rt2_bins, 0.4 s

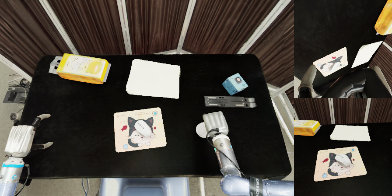R 380 -297 114, -1 0 -100, 98 20 -1, 57, tips -19 87 127, -34 132 142, -31 77 86, -48 80 77, -59 83 58. L 338 386 202, 41 -53 -74, 89 4 46, 101, tips 12 72 135, 24 163 139, 27 84 83, 38 88 64, 54 84 56. Camera 223 -20 854, 37 2 -93, 2 -100 -1

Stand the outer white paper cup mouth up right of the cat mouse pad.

0 131 130 160 138 127 130 116 128 128 128 128 128 128 128 128 128 128 128 128 128 128 128 135 97 128 105 132 118 14 128 129 128 128 128 128 128 128 128 128 128 128 128 128 128
